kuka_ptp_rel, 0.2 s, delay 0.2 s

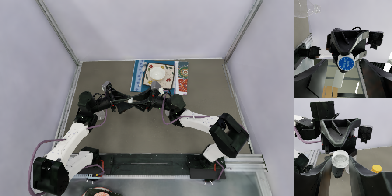R joints 45 87 43 66 -37 17, 228 73 302, 11 95 30, 99 -9 -8, 29. L joints -12 57 33 23 55 -95, 229 92 296, 38 -92 -2, 11 3 99, 64. Camera -141 -25 964, 50 4 -87, 1 -100 -4

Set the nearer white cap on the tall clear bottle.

R: PTP_REL {A1 0.11, A2 0.04, A3 0.00, A4 -0.03, A5 -0.04, A6 0.04}
R: GRIP(23.0)
L: GRIP(62.4)
